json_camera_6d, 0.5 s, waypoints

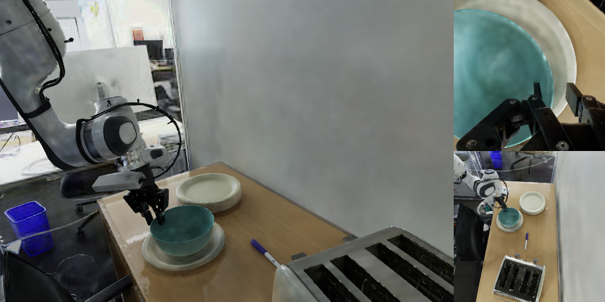R -198 192 803, 25 92 29, -91 12 40, 35. Camera 525, -6 -93 -36
{"arm": {"position": [-0.198, 0.192, 0.803], "rotation": [-0.331, 0.367, -0.869, -0.909, 0.123, 0.398], "gripper": 0.035}}

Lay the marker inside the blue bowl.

{"arm": {"position": [-0.146, 0.144, 0.765], "rotation": [-0.120, 0.347, -0.930, -0.970, 0.158, 0.184], "gripper": 0.035}}
